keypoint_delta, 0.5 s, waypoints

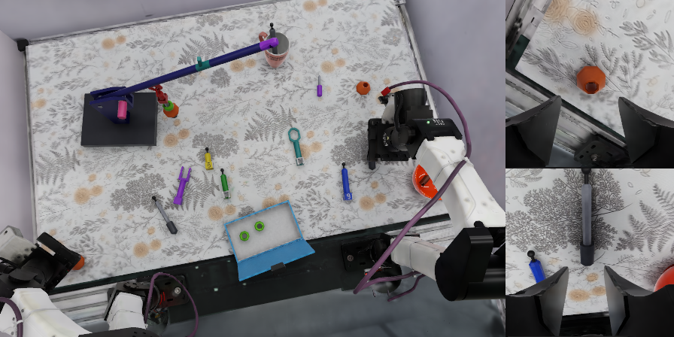R 320 826 188, -1 98 21, 100 1 1, 39. L -463 825 -86, -28 93 25, 66 0 75, 64. Camera 883, 0 98 18, 100 0 0

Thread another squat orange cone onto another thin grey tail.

R500517506495498510504498509 L495517503493499502493497502
